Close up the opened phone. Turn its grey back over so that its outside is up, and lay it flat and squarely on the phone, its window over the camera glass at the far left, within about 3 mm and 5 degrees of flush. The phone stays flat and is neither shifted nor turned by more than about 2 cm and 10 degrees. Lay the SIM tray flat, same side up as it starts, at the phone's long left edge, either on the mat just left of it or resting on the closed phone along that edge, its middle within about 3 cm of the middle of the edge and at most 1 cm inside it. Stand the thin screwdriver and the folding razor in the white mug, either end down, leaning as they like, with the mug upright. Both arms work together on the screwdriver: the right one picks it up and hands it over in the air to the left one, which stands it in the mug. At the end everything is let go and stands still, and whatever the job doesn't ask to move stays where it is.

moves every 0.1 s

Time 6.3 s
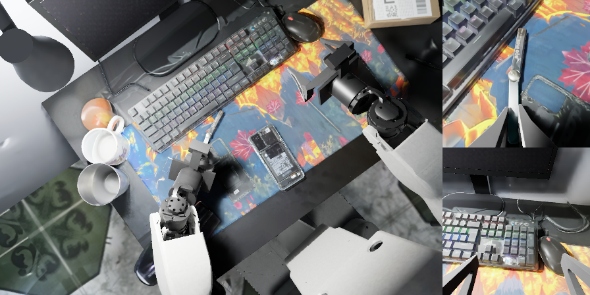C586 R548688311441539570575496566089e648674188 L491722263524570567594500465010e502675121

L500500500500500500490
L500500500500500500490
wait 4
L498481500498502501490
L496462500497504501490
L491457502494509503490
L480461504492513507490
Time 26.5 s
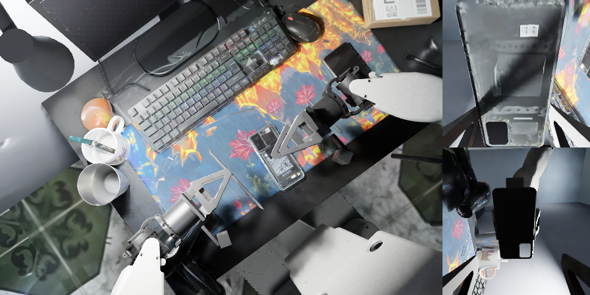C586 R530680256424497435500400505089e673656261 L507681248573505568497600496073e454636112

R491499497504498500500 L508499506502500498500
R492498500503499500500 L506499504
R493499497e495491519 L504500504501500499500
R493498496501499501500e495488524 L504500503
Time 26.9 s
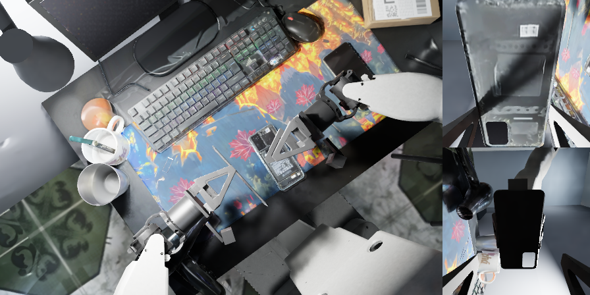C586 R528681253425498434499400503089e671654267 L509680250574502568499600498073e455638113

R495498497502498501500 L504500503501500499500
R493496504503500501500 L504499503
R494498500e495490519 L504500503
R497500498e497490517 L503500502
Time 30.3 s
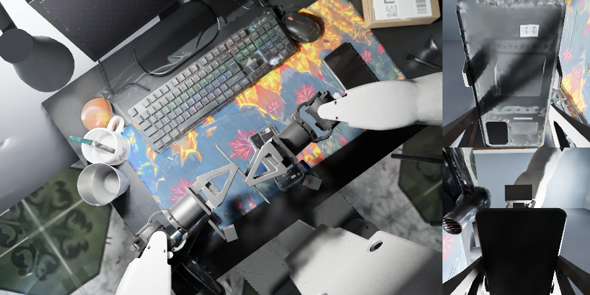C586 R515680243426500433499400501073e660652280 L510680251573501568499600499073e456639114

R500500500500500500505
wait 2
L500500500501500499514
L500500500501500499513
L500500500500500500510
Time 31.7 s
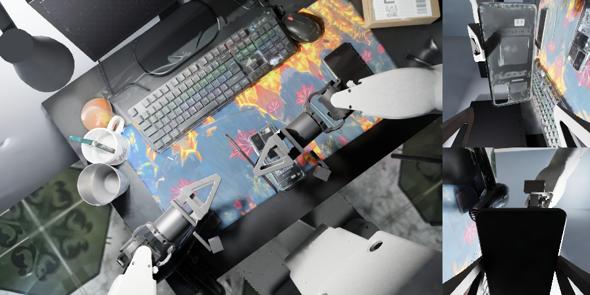C586 R520684248426519435484402490073e665645285 L501684245570514570491599489083e453633108

R509507507511502486500e505479517 L483505498487495512490
R509507509512501485500 L481503501487494513490
R508510511513501485500 L479506503487494513490
R506509510512502486500 L479507503486495512490
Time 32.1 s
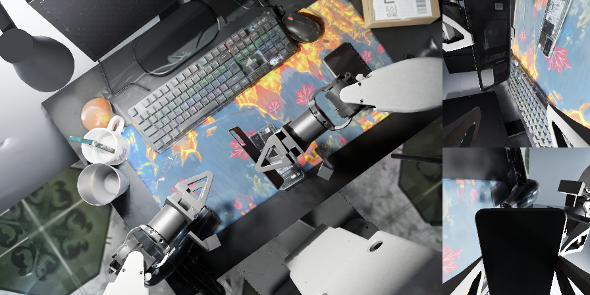C586 R524689252432545443462411474073e666639290 L495688245560539569476592469068e451628107

R506509506512502485500 L481508506486495511490
R507511505511501485500 L483507507486495511490
R506510506511501486500 L484507508486495511490
R504510507512502486500 L484507508485496510491
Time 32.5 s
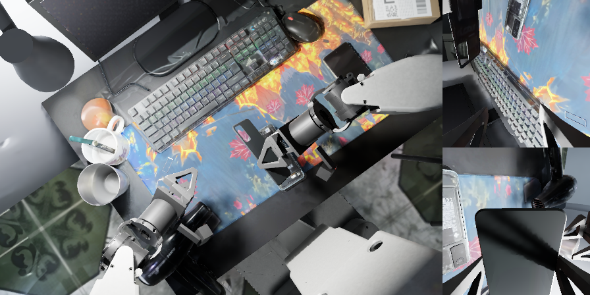C586 R528695256444569454443428461073e664637292 L486693246546564562465577447052e449626110

R505510505512502485500 L486506510485496509495
R503509502511501486500 L486506511485496509500
R502509502511501486500 L485507511485496508500
R502510503511501486500 L485508511484496508500e498512527
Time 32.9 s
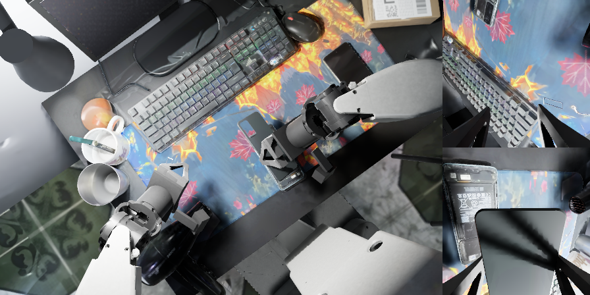C586 R531700259461587470427451452073e659640294 L480697248534582546459557429049e447628118

R502510501511501486500 L484509511484496508500e499513530
R502511501511501486500e477518496 L487509511484497507500
R502512500511502486500e475520494 L488510510484497506500
R502513499511502486500 L486510511483497507500
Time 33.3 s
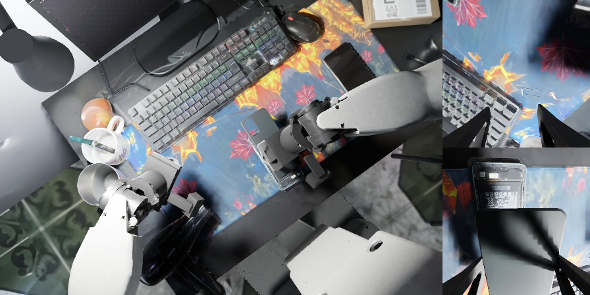C586 R534706261482597486418477448073e650646293 L474703250522594526458533415049e446633130

R503514498511501486500 L487510511483497506500
R501513498511501486500 L489511511483497506500
R500514495507501491500 L494510509488498504500
R499513492502500497500 L498508508494500502500
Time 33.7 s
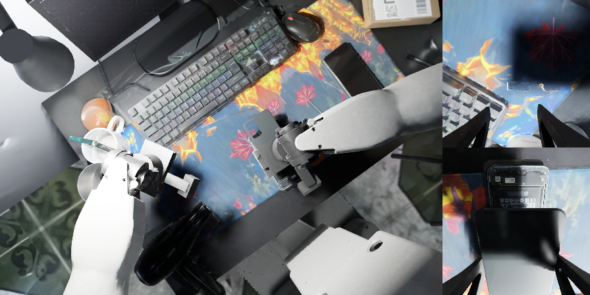C586 R535711260497600498415497447073e641652291 L470708253515599507460512409049e447636143

R501513492 L500508504496500500500
R505512496501501499500e499498503 L499507500496500501500
R505511495e498497504 L497506501497499501500
R504508496 L498503502498500501500
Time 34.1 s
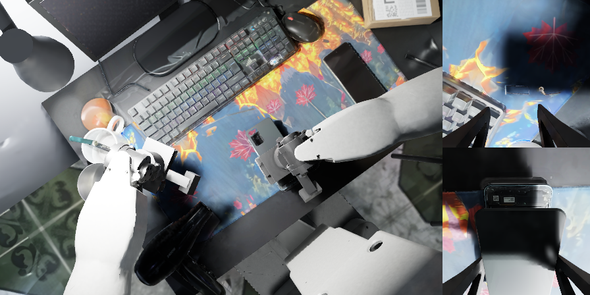C586 R538716256499600498415498447073e641652291 L470711253514599502460507409049e447637146

R500505501501500500500 L498503502498500501500
R501506501 L500503502498500501500
R502507498501500499500 L500504501498500501500
R501505497 L499502501
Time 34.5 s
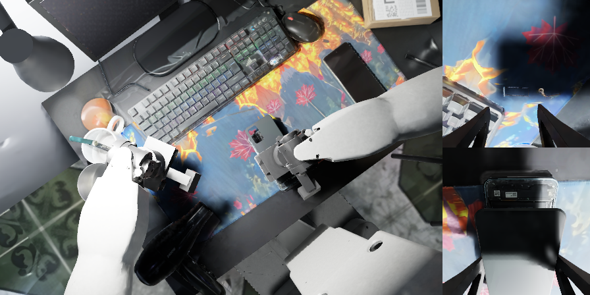C586 R538718258499600501415500447073e641652291 L470712253513599499460505408049e448637147

R501503497e496498504
R500501498e497497504 L498499501
hold
R497498501
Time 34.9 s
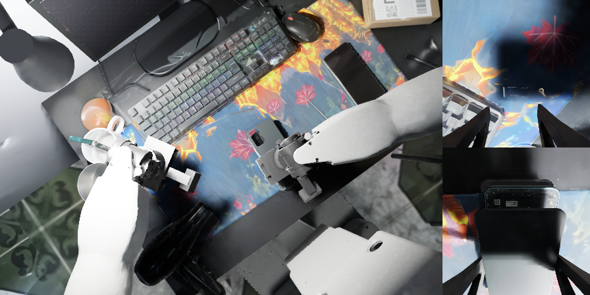C586 R538719256500600500415500447073e640651292 L470712253513599499460505408049e448637148

R498499500
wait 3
R501502498
R502505496
R502506496
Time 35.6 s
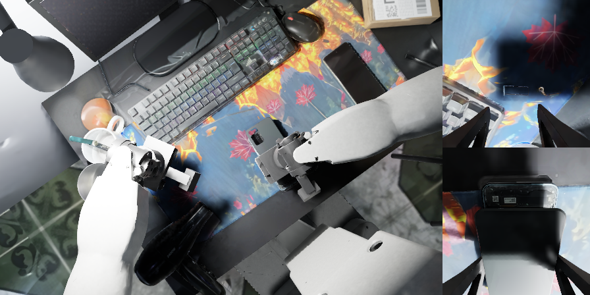C586 R538719257499600501415500447073e640651292 L469712253513599499460504408049e448637148

R503507495
R503506495
R504507493
R504507493e499499501
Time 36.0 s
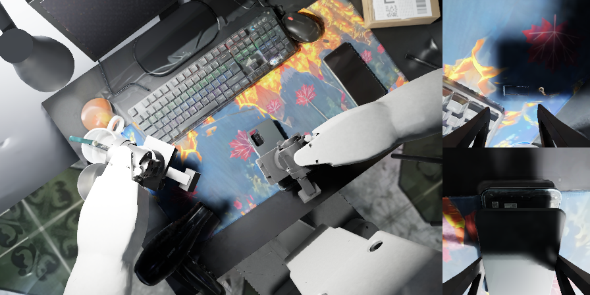C586 R539721255499600501415500447073e641652291 L469712253513599499460504408049e448637148

R503507493e498499502
R502504497
R498500502
R498499502
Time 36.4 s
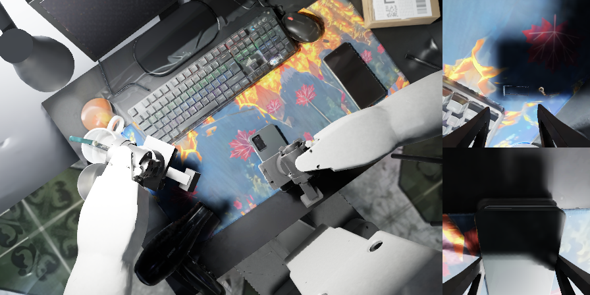C586 R541723253500600500415500447073e640652291 L469712253513599499460504408049e448637148

hold
hold
hold
R499500500
R498500500
R498500500
R498500500
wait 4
R499500500500500500514
R499500501500500500512
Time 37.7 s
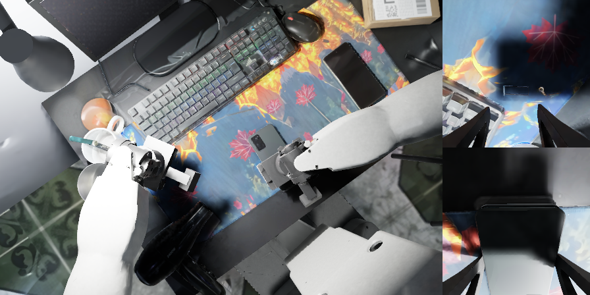C586 R540723253500600500415500447080e640652291 L469712253513599499460504408049e448637148

R500500501500500500509
hold
hold
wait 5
L501507500
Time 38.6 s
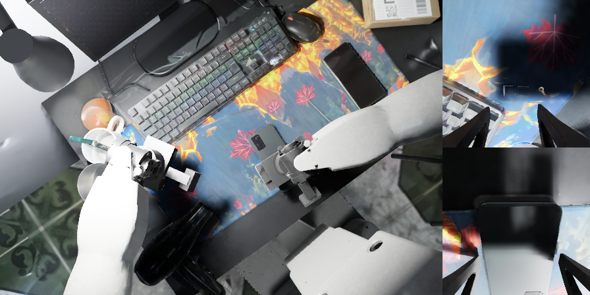C586 R540723254500600500415500447084e640652291 L469712253513599499460504408049e448637148

L502512500499501500500
L503514500
L504512501500502499500
L503510501
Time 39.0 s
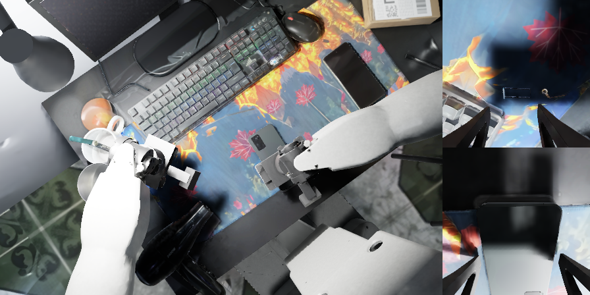C586 R540723254500600500415500447084e640652291 L469716254512599498459504409049e448638149

L503510499
L503510498
L504510498500501499500
L504509498
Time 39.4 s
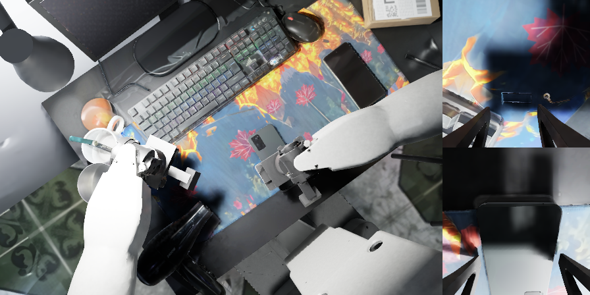C586 R540723254500600500415500447084e640652291 L469719254512599498458504409049e449639150

L503506499
L503503499
L502502500
L502502499
L502501499
L502501499
L502501499
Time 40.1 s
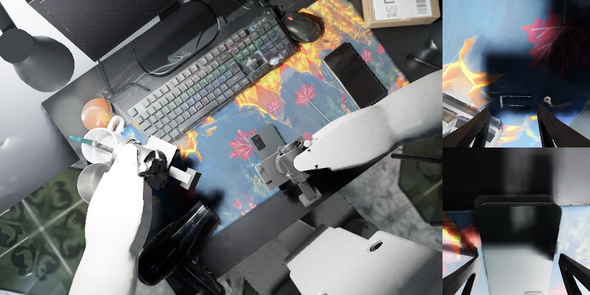C586 R540723254500600500415500447084e640652291 L469720253513599498458504409049e449640150

hold
hold
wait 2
L500503500
L500506500
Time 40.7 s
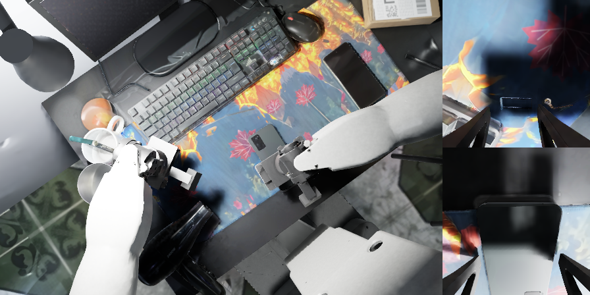C586 R540723254500600500415500447084e640652291 L470720253513599498458504409049e450640150

L500508500
L501509500
L501507500
L501505500
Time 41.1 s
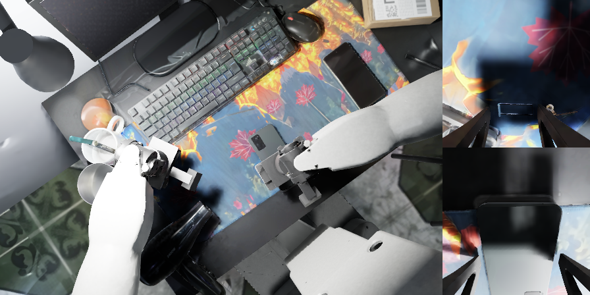C586 R540723254500600500415500447084e640652291 L470723253513599498458504409049e450641150

L500504500
L500504500
L500504500
L501503500
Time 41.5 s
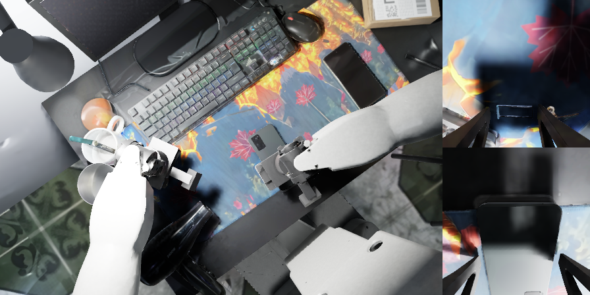C586 R540723254500600500415500447084e640652291 L469724253513599498458504409049e451641150

L501503501
L501504501
L501505500
L500500500
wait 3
L500501500500500500495
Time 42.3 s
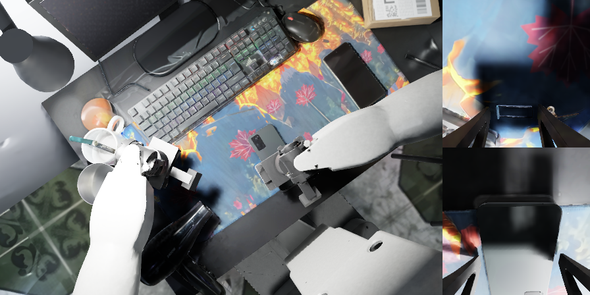C586 R540723254500600500415500447084e640652291 L469724253513599498458503409049e451641150

L500501500500500500495
L501501501500500500492
L501501501501500500492
L501501502501500500492
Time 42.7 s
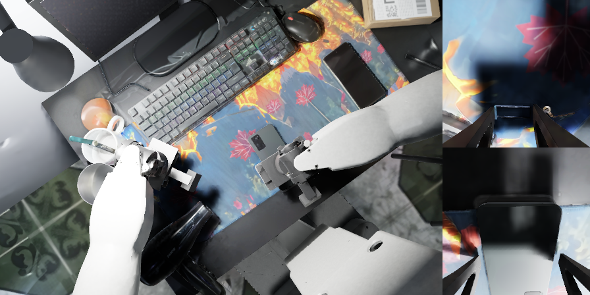C586 R540723254500600500415500447084e640652291 L469724252512599497458502409039e451641150

L501500503501500499492
L502500503501500499492
L502500504501500499492
L502500504501500500495
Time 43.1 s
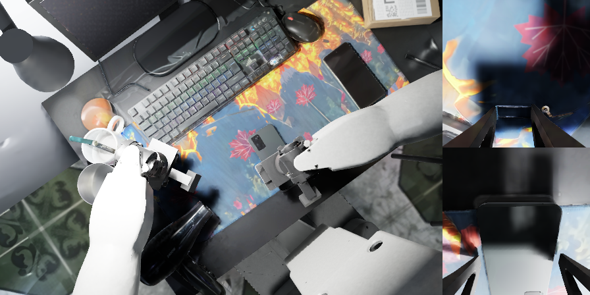C586 R540723254500600500415500447084e640652291 L469724252512599496457502410036e450641150

L502500504501500500495
L502500504501500499506
L502500504
L502500504
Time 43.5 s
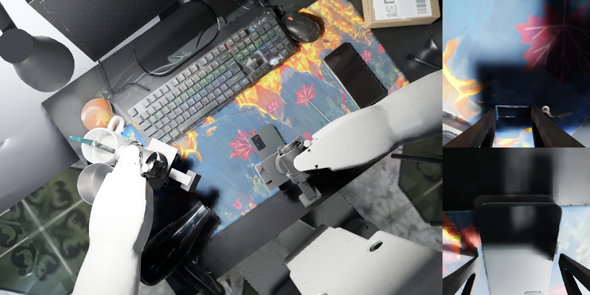C586 R540723254500600500415500447084e640651292 L469724252512599496457502410036e450641150

L502500504
L502500504
L502500504
L502500503
L502500504
R505482505499499499495 L513483503502496502500
R509464509498498498495 L524466503502492504500
R516466520497496497490 L535468500502490504500
R521480530497496497490 L536482499502489504500
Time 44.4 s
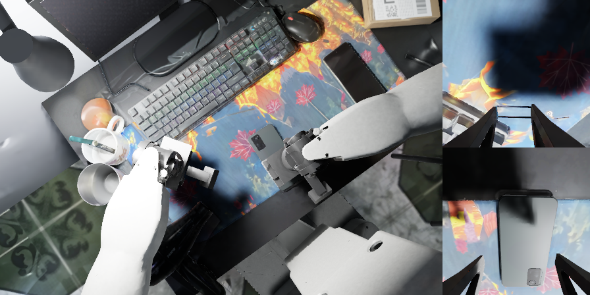C586 R543712257502600496417499444073e643646295 L479715254508600502468504405036e450641149

R525491530497496496490 L535493497501489504500
R527493529497496496490 L535498494499488503500
R527494527496495496490 L537497497500487501500
R525495526496496496490 L534495499501488501500
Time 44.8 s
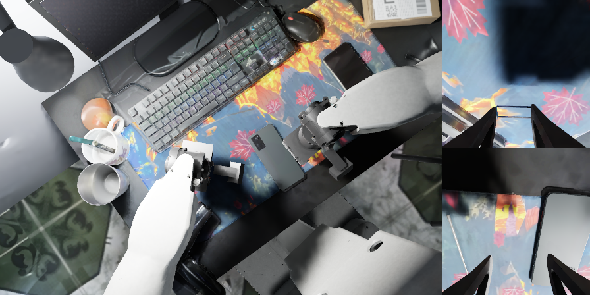C586 R554710266509599489422500438057e652637299 L491714252503600504486504401036e454645149

R524494529496496496490 L531495498500488500500
R525494530496496496490 L530496498500487500500
R525495528497496497490 L528496498500488500500
R525502528497496497490 L531496498501487498500
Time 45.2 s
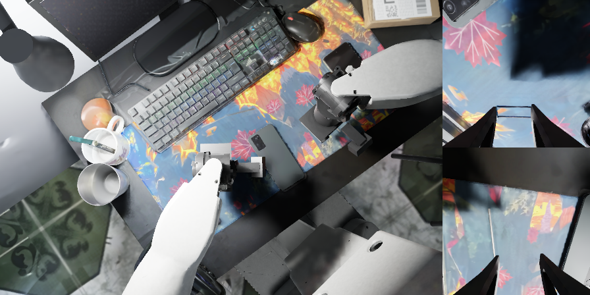C586 R563709276514598484426500433041e659629302 L501713252502600506505506400036e458649150

R526507527496495496490 L533495498501485497500
R520508522497497496490 L525497497500489498500
R509503512499499498493 L527497498499488497500
R501500503 L528496498500484497500
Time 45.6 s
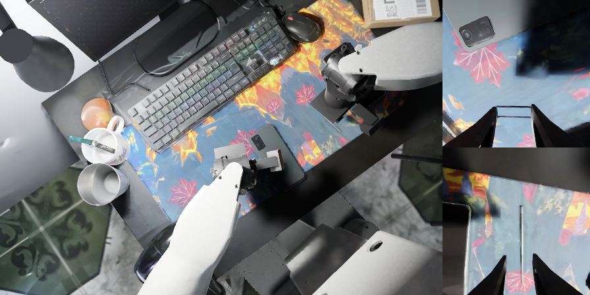C586 R570711284519597483428501431028e662625302 L511712252503600508525507403036e462654150

R498499498 L523496499500489497500
R499499499e498495504 L523497497500492496500
Re498494505 L520498498499489496500
R498498502 L520499498499488497500e522518495
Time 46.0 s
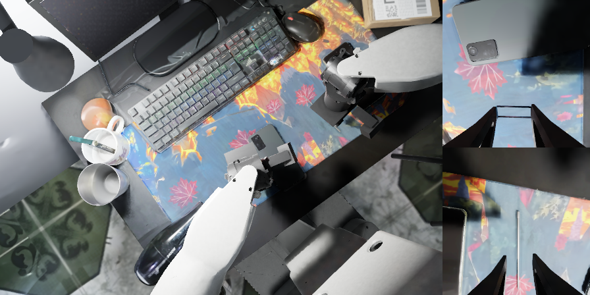C586 R569711282519596481429500430028e662624303 L518711251505600509540506408036e467658150

R498498503 L517499498500494497500e522518495
L517502497500495496500
R502501499 L514505495498495497500
L512505497498495497500
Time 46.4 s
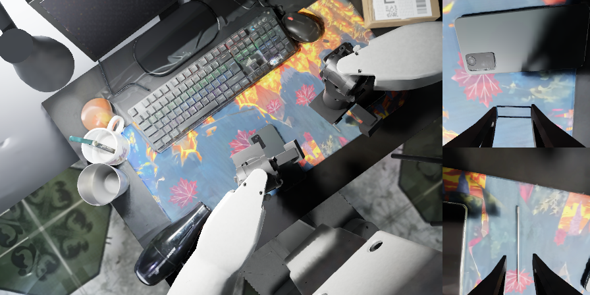C586 R569711283518597482429500430028e661624303 L522711251506599510547506412036e475665147

L511505498499495497500
L513504498499495497500e529518491
L513506496499495497500
Re498494504 L513505496499497497500
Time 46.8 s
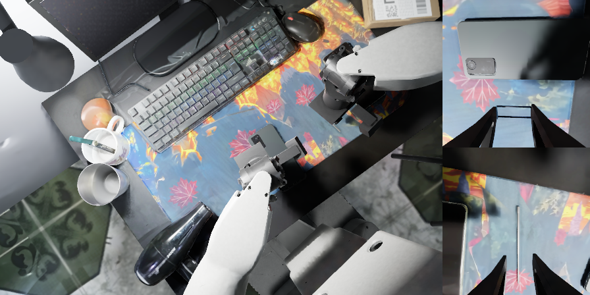C586 R569711283518597482429500430028e661624304 L525712251508599511553506415036e484670144

Re498494504 L507503497499498498500
R498498503 L503500499e507504499
R498498503
R501501499
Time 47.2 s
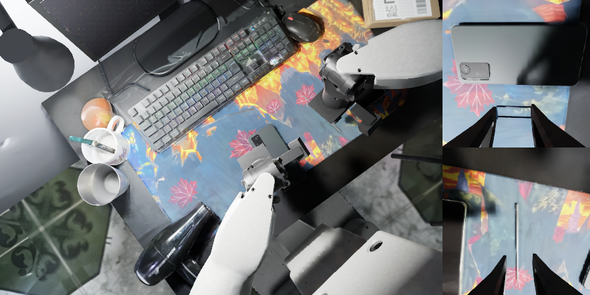C586 R568710283518597482429500430028e661623304 L526713251508599511554505416036e487672143

R502502498
R501501499
hold
hold
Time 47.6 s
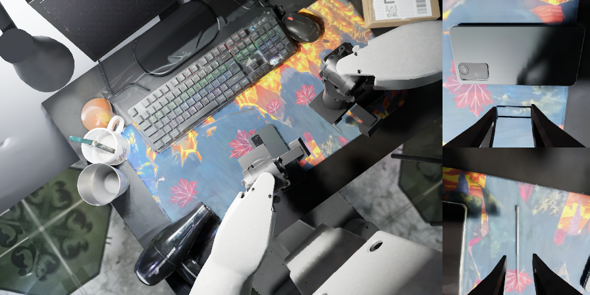C586 R569711283518597482429500430028e661622305 L527713251509599511554504416036e487672143

hold
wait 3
L499509499
L499517499499501500500
L500520497
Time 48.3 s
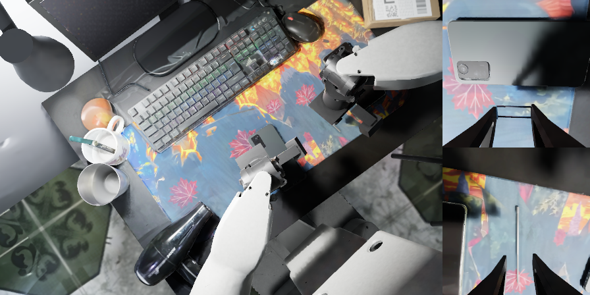C586 R569711283518597482429500430028e661622305 L525717251508599510554504416036e489673143

L501516497e521510493
L502512498e524511493
L506511498
L507511496
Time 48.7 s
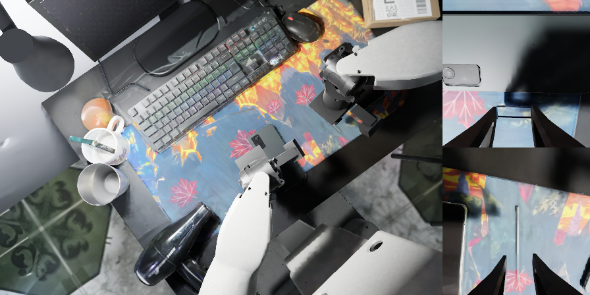C586 R569711283518597482429500430028e661622305 L526721250508599510554504416036e495675140

L501508499499500499500
L500508500e518506497
L499507500e521508497
L505506498500501500525
